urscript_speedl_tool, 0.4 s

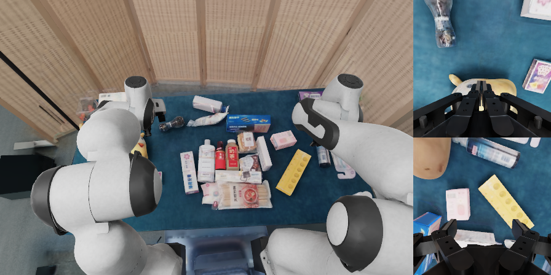R 396 842 441, 0 100 0, 26 0 -97, 80. L -282 912 498, -12 99 -4, 29 -1 -96, 1. Camera 1064, -2 89 46, 100 2 0

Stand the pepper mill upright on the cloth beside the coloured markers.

speedl(in_tool([0.000, 0.000, 0.000, 0.00, 0.00, 0.00]), a=5) # right
rq_move(14) # right
speedl(in_tool([0.053, -0.068, 0.019, 0.01, 0.53, -0.04]), a=5) # left
rq_move(120) # left
